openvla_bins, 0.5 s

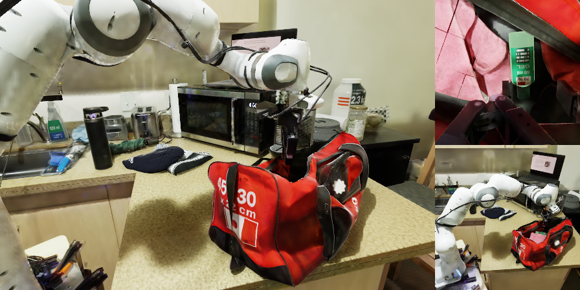R 222 44 766, 3 94 33, 10 -33 94, 54. Camera 427, -3 -94 -34

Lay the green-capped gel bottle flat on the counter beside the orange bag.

130 179 145 127 117 124 157
